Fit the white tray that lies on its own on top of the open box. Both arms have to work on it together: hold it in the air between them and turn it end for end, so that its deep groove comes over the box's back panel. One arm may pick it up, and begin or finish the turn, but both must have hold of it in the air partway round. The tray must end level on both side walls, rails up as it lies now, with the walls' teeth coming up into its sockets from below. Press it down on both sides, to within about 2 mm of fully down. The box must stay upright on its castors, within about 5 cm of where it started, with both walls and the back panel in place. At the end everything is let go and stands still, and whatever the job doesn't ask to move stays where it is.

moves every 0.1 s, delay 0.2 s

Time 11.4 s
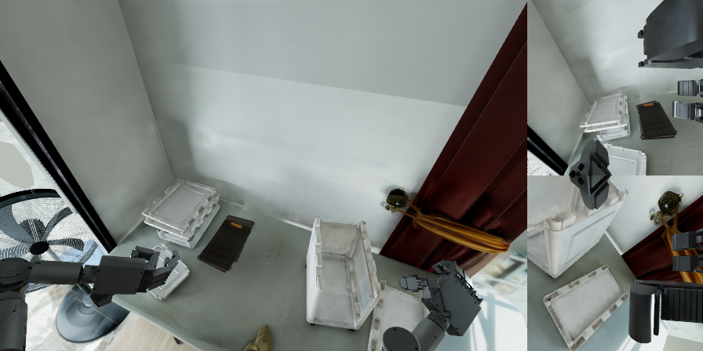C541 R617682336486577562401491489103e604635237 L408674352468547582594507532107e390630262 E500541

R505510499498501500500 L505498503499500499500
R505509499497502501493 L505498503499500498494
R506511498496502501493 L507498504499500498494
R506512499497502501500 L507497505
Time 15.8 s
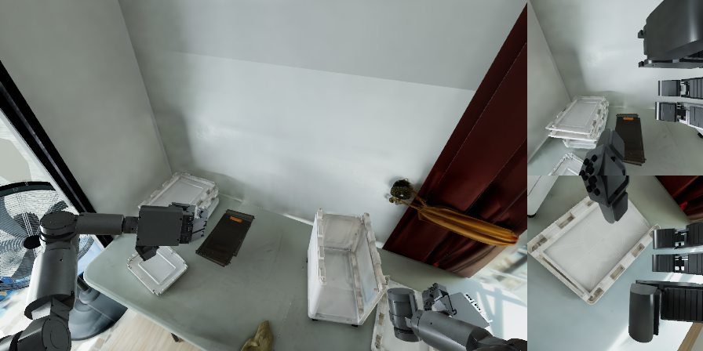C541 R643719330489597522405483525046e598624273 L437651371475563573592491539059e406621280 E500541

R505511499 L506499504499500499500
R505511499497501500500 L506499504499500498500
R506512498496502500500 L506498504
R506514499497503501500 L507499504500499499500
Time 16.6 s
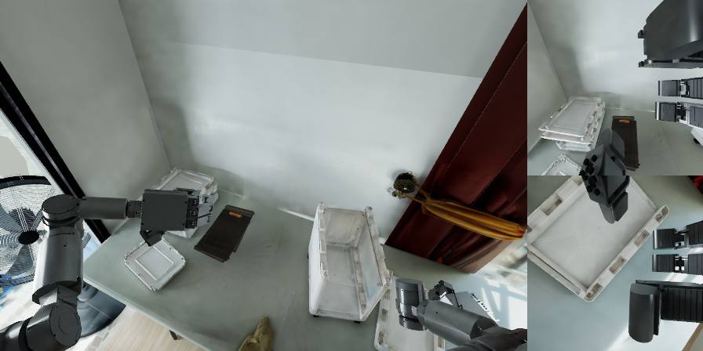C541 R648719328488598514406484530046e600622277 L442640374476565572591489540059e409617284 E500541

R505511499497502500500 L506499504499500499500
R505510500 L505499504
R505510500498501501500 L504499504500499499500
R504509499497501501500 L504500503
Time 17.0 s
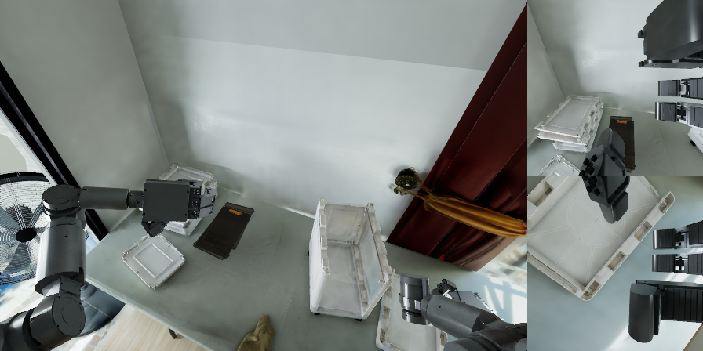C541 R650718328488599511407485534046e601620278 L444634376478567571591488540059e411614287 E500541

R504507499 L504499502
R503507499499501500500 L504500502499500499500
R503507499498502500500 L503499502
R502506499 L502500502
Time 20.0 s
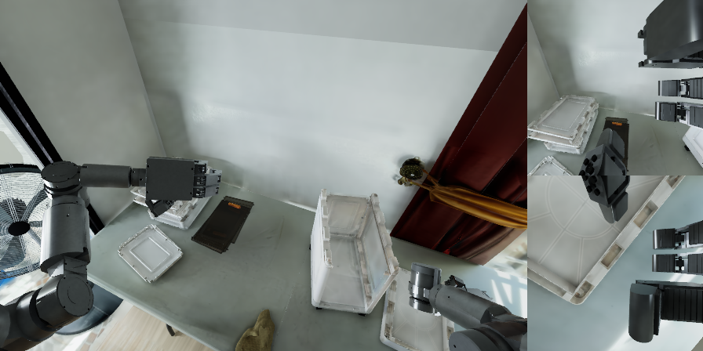C541 R655717327486599503409486539046e604619280 L449620379479569569590486541059e414608292 E500541

R500515501 L500498500
R500515500 L500496500
R500514500 L500495500
R500515500 L500495500
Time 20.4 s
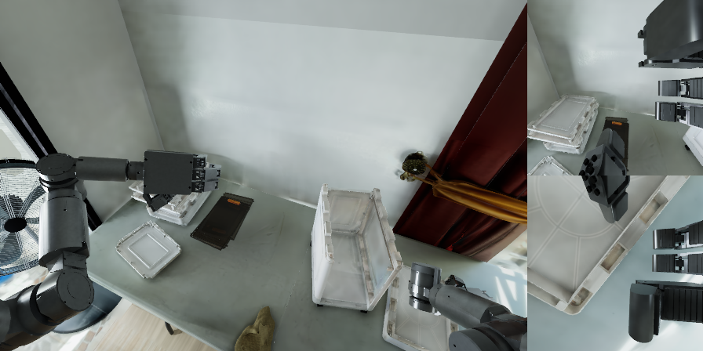C541 R655717327486599503409486539046e604619280 L449615379479569569590486541059e414606294 E500541

R501515499 L500495500
R501515499 L500495500
R502513499 L500495500
R503512499 L500495500
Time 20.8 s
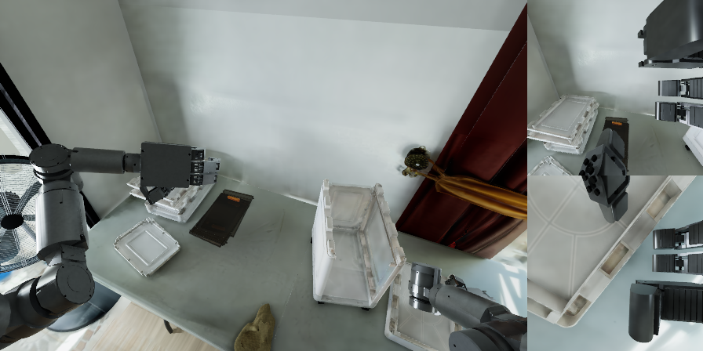C541 R655717327486599503409486539046e604619280 L449609379479569569590486541059e414604295 E500541

R502509499 L500495499
R501506499 L500495500
R501503500500500500460 L500496500
R500502500500500500460 L500497500
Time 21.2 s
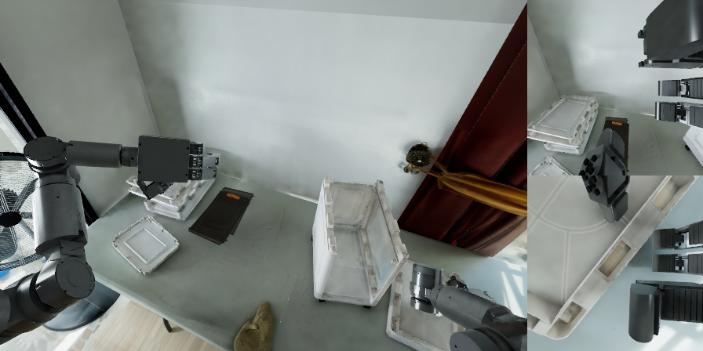C541 R656717326486599503409486539046e605619280 L449606379479569570590485541059e415602296 E500541

R500501500500500500488 L500497500
R500501500500500500488 L500498500
R500501500500500500487
R500496500
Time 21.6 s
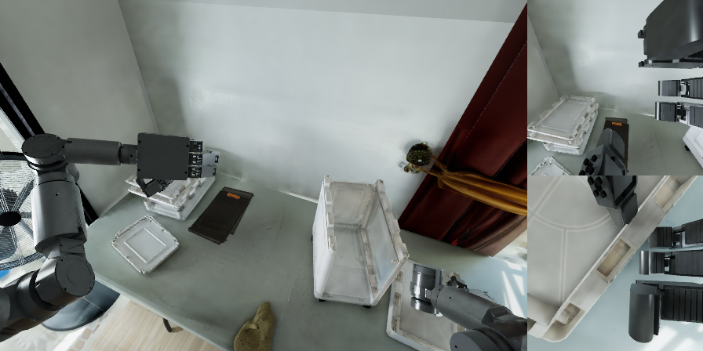C541 R656717326486599503409486539020e605619280 L449605379479569569590486541059e415602297 E500541

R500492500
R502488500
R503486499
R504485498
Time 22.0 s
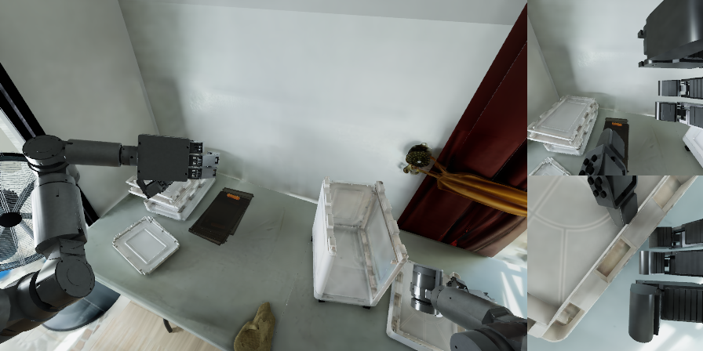C541 R656717326486599503409486539020e605619280 L449607379479569570590486541059e415602296 E500541

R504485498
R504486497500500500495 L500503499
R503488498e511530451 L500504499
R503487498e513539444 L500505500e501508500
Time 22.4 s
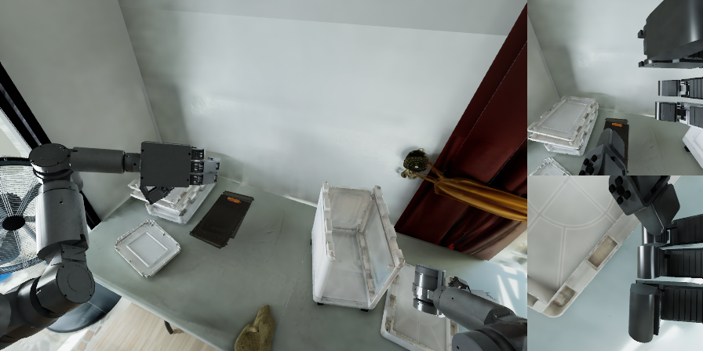C541 R658717325486599503409486539000e606622277 L449612379479569570590486541059e415606295 E500541

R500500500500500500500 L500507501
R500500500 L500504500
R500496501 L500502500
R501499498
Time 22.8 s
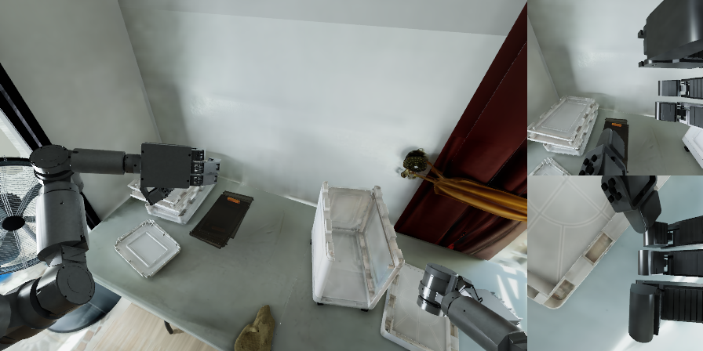C541 R658714326486599502409486538000e608625269 L450611379480569570590485541059e415605295 E500541

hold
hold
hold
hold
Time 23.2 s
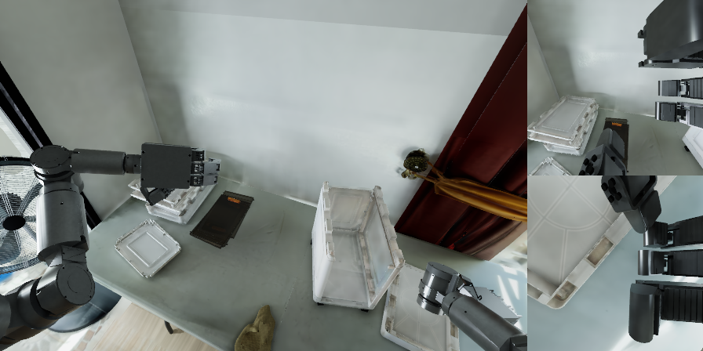C541 R659713326486599503409486538000e607625270 L450611379480569570590485541059e415605295 E500541

R494502500503505499540
R489504501506509498540
R486504502505509498530
R491501503502505498511
R497506502501502499505
R498508501e499510499
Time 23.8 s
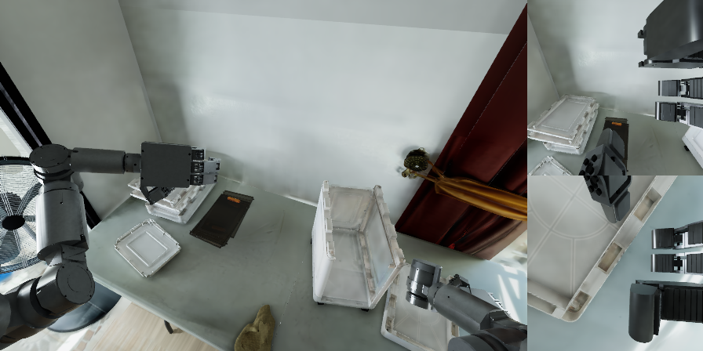C541 R654713326490599511413486548045e603620278 L450610379479569569590485541059e415604295 E500541

R498510501e500513496
R498508500
R499507500 L500498499
R500507501 L500497499
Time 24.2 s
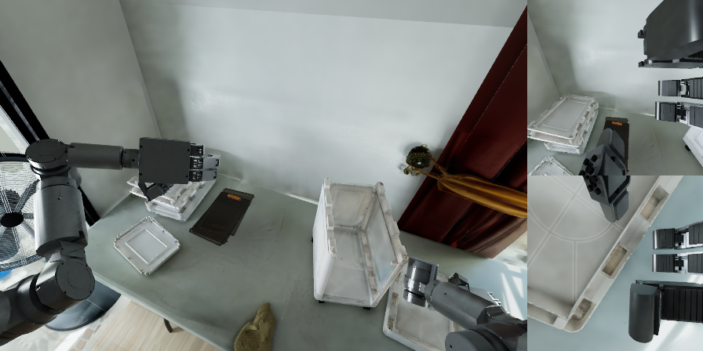C541 R654712326490599511414486548045e602620280 L449608379479569570590485541059e415603296 E500541

R501508501 L500498500
R501507500 L500498500
R500506500 L500498500
R500505500 L500497500
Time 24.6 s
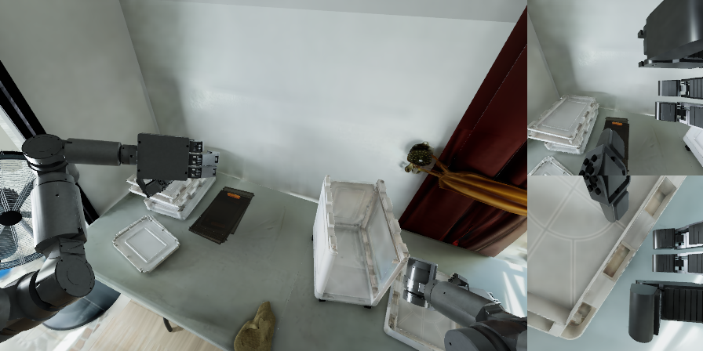C541 R654713326490599511414486548045e602619280 L449605379479569570590486541059e415602297 E500541

R500506500 L500498500
R500503500
R500503500
R501503500
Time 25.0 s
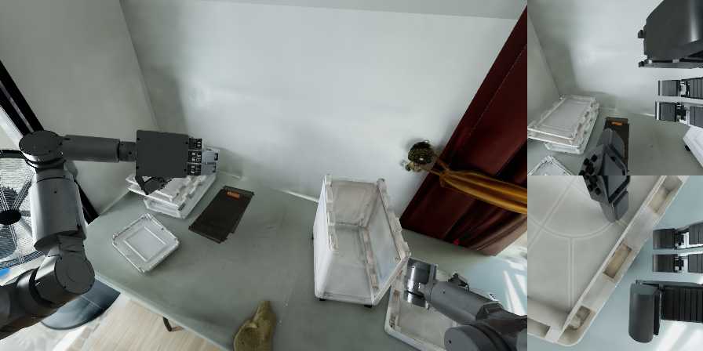C541 R654712326490599511414486548045e602618281 L449603379479569569590486541059e415601297 E500541

R501504500
R500504500
R500503500
R501503500
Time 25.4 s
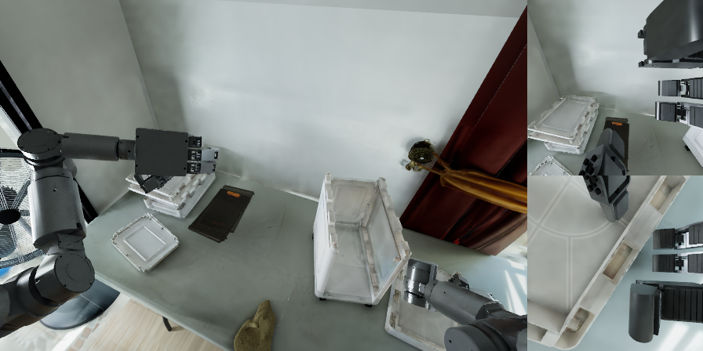C541 R654713326490599511414486548045e603618281 L449602379479569569590486541059e415600298 E500541

R501503500
R500503500
R500502500
R501503500500500500491
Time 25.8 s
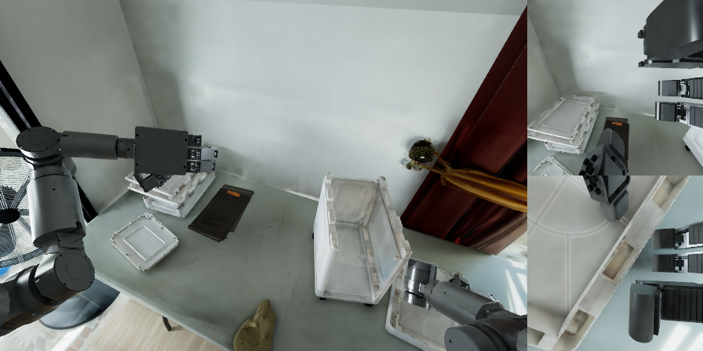C541 R654713326490599511414486548045e603618281 L449601379479569569590486541059e415600298 E500541

R500504500500500500491
R500504500
R501503500
R501503500
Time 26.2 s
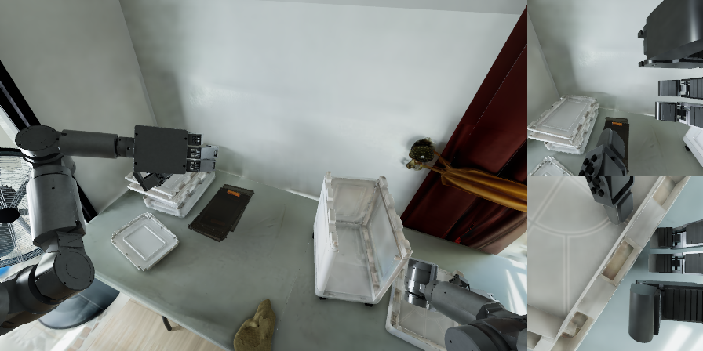C541 R655713326490599511413486548035e603618281 L449600379479569569590486541059e415600298 E500541

R500503500
R500501500500500500464
R500501500500500500463
R500501501500500500487
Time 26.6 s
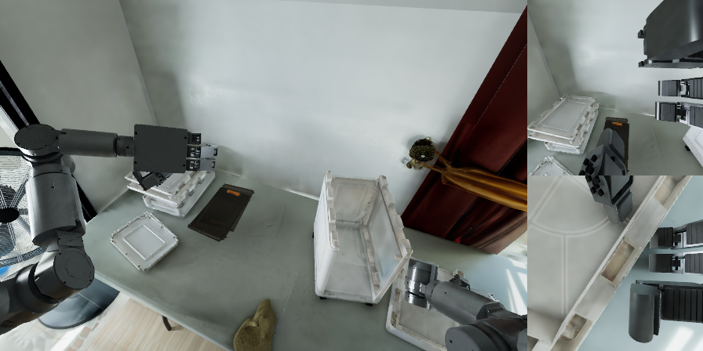C541 R655713326490599511414486548021e603618281 L449600379479569569590486541059e415599299 E500541

R500500501500500500486
R500501500500500500486
hold
hold
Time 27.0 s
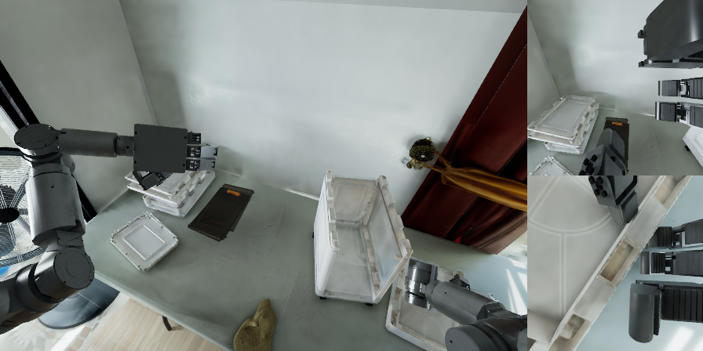C541 R655713326490599511413486548021e603618281 L449600379479569569590486541059e415599298 E500541

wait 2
R501496500
R501492499
R503488498
R505486498
R505485498
R505485498
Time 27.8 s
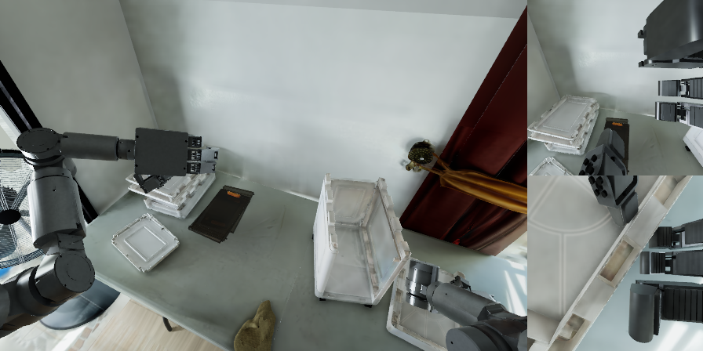C541 R656714325490599510413486548021e603619280 L449603379479569570590486541059e415601297 E500541

R504486498 L500503500
R503489498 L500504500
R503489498 L500505500
R504487498 L500505500
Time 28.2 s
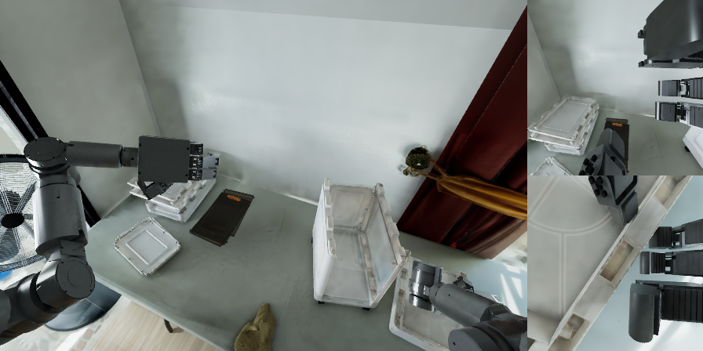C541 R658714325490599511413486548021e604619280 L449608379479569570590486541059e415603296 E500541

R505485498 L500504500
R504485498 L500504500
R504485498 L500505499
R504485498e511531449 L500505500
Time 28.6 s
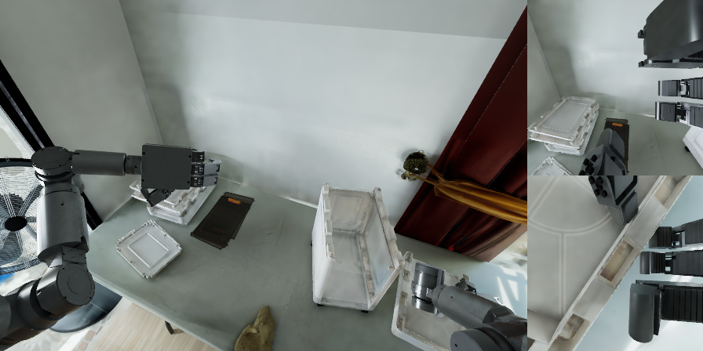C541 R659715323490599510413486548021e606622277 L449614379479569570590486541060e414606294 E500541

R504488498e511539446 L500505500e501508500
R505487494e510529456 L500507501
R504485496 L500505500
R504487497 L500503500
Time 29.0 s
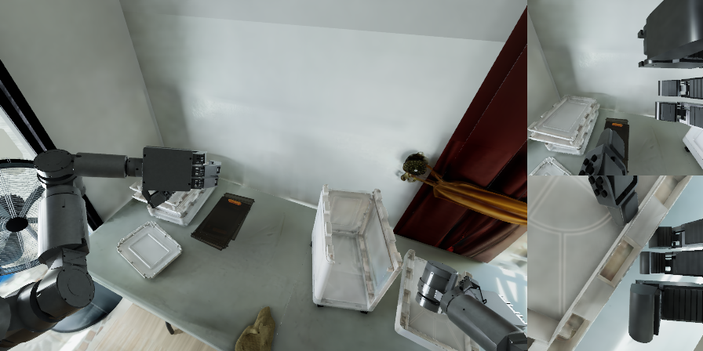C541 R661710323489599510413486548021e608626267 L449614379479569570590485541060e414606294 E500541

R504487498 L500501500
R504487498
R504487498
R502493498
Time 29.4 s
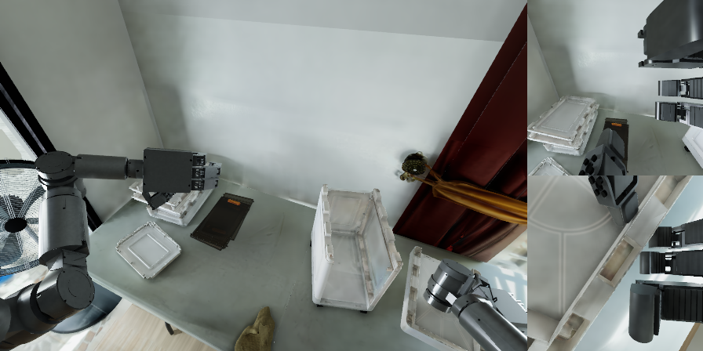C541 R662703322490599510413486548021e610629260 L450615379480569570590485541060e414606294 E500541

R502493499
R503489498
R504487498
R504487498
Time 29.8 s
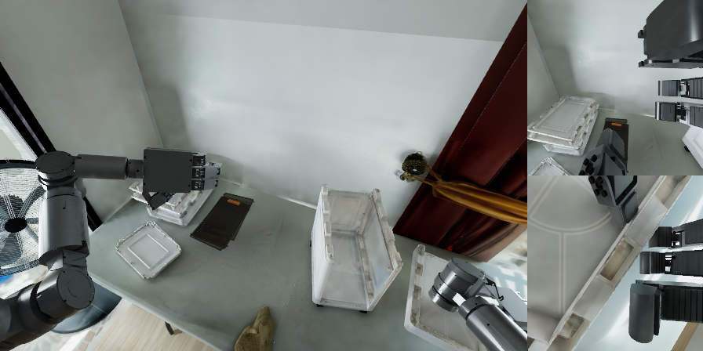C541 R663699321489599510413486548021e612630257 L450615379480569570590485541060e414606294 E500541

R503487499
R503487499
R502493499
hold
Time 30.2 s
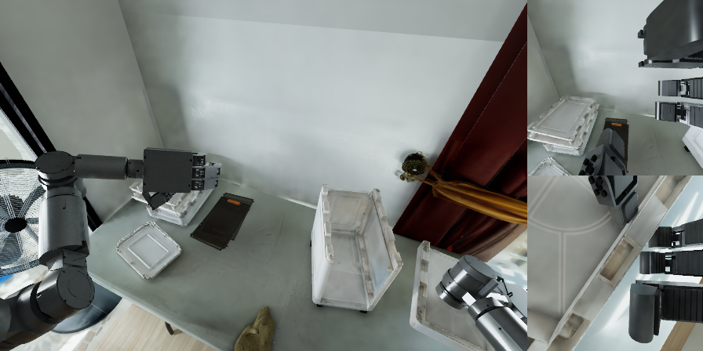C541 R665693321490599510413486548021e613630254 L450615379480569570590485541060e414606294 E500541

hold
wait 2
R500494504e500500502
R499476516500499498490e501498510
R497453530500498497490e502495519
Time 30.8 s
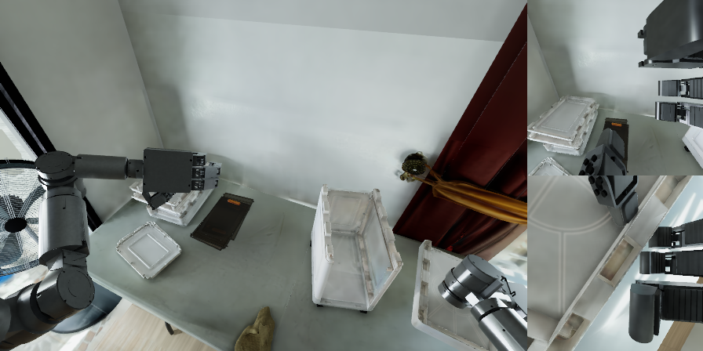C541 R665692321489599510413486548021e614630255 L450615379480569570590485541060e414606294 E500541

R495434538501498496490e503491526
R493422537501498497490e504488530
R491419531501498498490e504486531
R490422523e504485530
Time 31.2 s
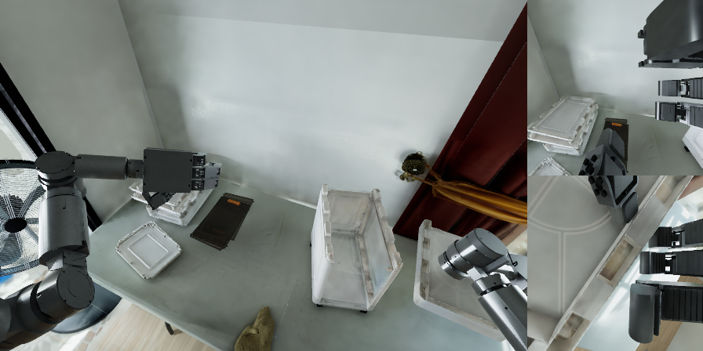C541 R663667334494599508411491545021e615626264 L450615379480569570590485541060e414606294 E500541

R489432515501499499490e503485526
R491448509501498500490e503488520
R494470504e502493511
R498489501e501497504
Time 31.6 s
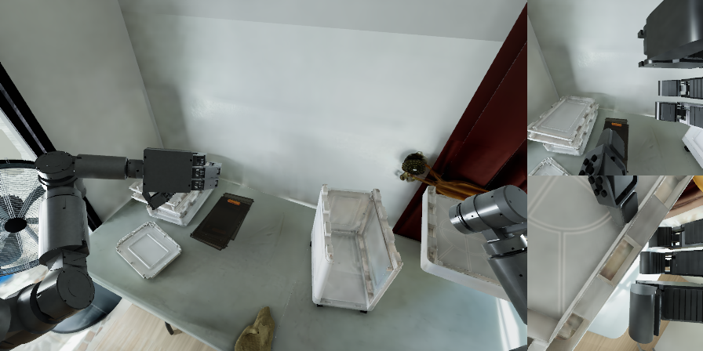C541 R659638341495600508410492542021e616621274 L450615379480569570590485541060e414606294 E500541

R500498500
hold
hold
hold
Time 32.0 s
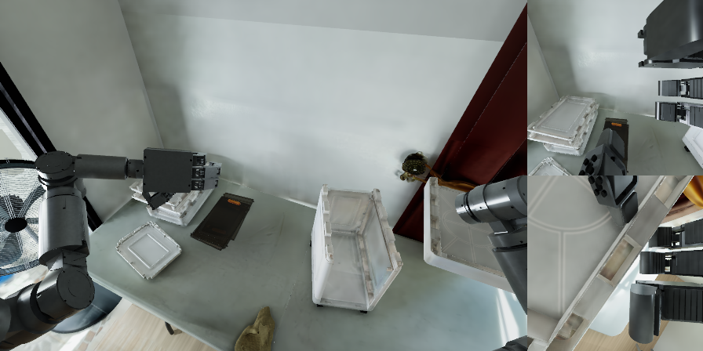C541 R658635342494599509410491542021e616619277 L450615379480569570590485541060e414606294 E500541

R492503508499497501490e497500503
R469507528498489502490e489497510
R437511552498479503490e479494519
R405513569498470504490e469489525
R377509574499463504490e461483530
R356501568500460504490e456477531
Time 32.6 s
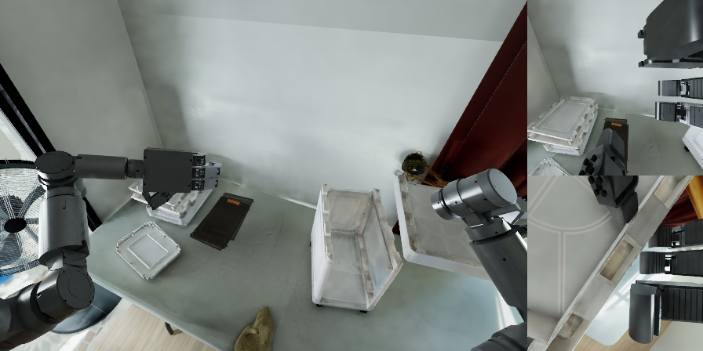C541 R634639361489599504402489516021e608616283 L450615379480569570590485541060e414606294 E500541

R345493554500459502490e453471530
R347486537501461501490e453467526
R362483519502465500490e457467520
R386482506503471499490e463470514
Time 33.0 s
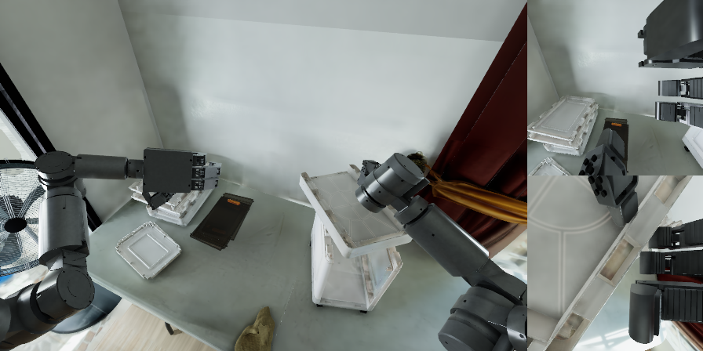C541 R571638385486599496410485458021e591606294 L450615379480569570590485541060e414606294 E500541

R416485500503479498490e471476509
R452491498502488498490e482485505
R483496499500496499490e493494502
R497500500
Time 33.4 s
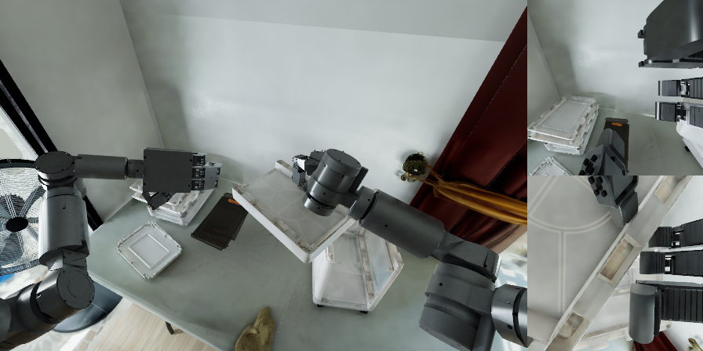C541 R534631386489599495428489431021e579596299 L450615379480569570590485541060e414606294 E500541

hold
hold
hold
hold
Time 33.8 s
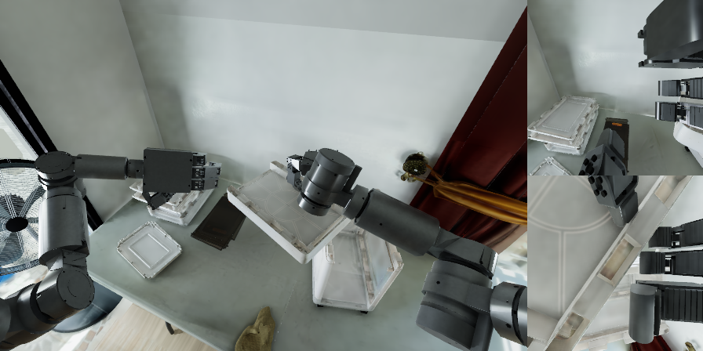C541 R535632386490599494428489432021e577595300 L450615379480569570590485541060e414606293 E500541

L503499500500500499500e500502499
L512495500500501497500e499502498
L524490499501502495500e498503498
L535487496500503492500e497504497
L544487492498505490500e495504497
L549489487495506489500e493504497
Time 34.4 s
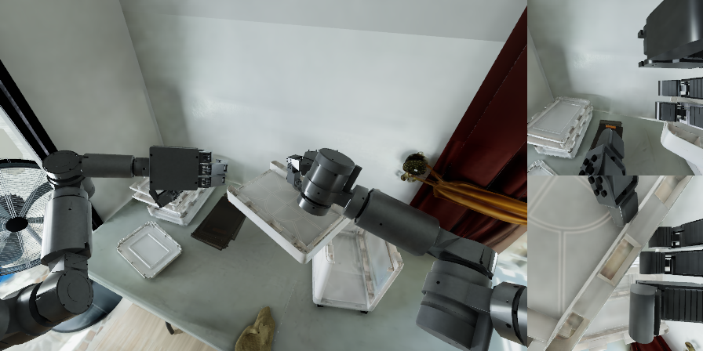C541 R535632386490599494428489432021e577595300 L459611378486570570590479539060e413607293 E500541

L549493482491505488500e492504496
L548498478488505487500e491505495
L545504475485505488500e490505495
L538510474482504490500e490504496
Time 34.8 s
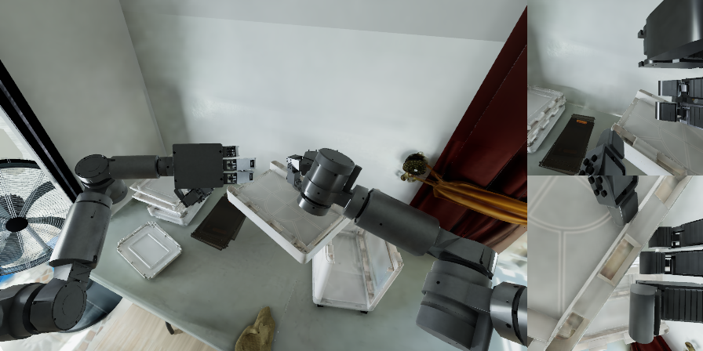C541 R534632386490599494428489432021e577595300 L480608370505579561588467535060e410609291 E500541

L531514475482502491500e490504496
L525516478482501493500e490504496
L518517482484501495500e492502498
L512515487487500497500e494502498
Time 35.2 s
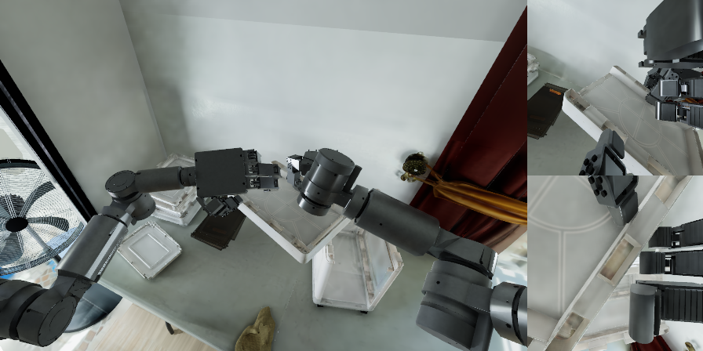C541 R534632386490599494428489432021e577595300 L494613360519591537585466541060e406610289 E500541

L506509493492500499500e496501499
L502504498e498500500
hold
hold
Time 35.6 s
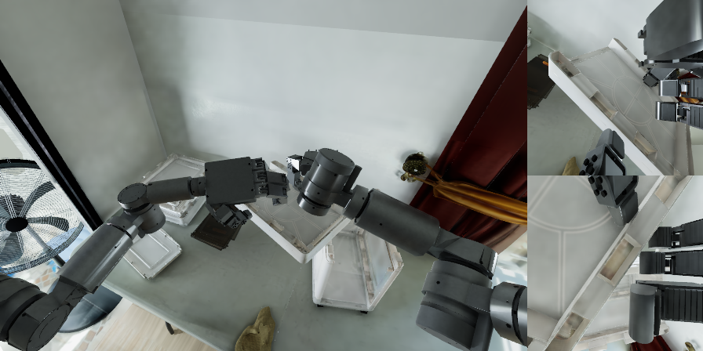C541 R534632386490599494428489432021e577595300 L497617356521594525584469544060e404611289 E500541

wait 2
L505503499
L510506498500500499500
L512507497
L511506497499501499500
